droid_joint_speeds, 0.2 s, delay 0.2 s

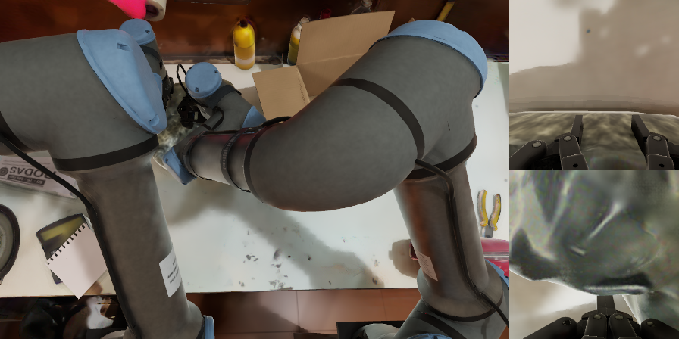R joints -45 -131 -98 -37 78 -44, 599 61 81, 20 -11 -97, 98 -4 20, 1. L joints -80 -134 -93 -44 90 -66, 678 249 69, 0 0 -100, 97 -24 0, 46. Camera 72 8 908, 44 -3 -90, -2 -100 2

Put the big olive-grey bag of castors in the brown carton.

[0.00, 0.04, 0.00, -0.03, 0.00, 0.00, 0.99, 0.00, 0.03, 0.01, -0.04, 0.00, 0.00, 0.48]
